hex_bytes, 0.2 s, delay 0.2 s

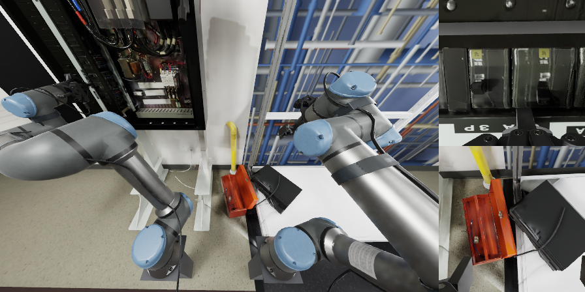R 334 351 472, 1 88 48, 100 0 -3, 87. L -708 172 729, 1 0 100, 0 100 0, 0. Camera 1362, 0 64 76, 100 0 0

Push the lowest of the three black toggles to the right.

80080080080080080001487E81C8017FE7F97FCFFE
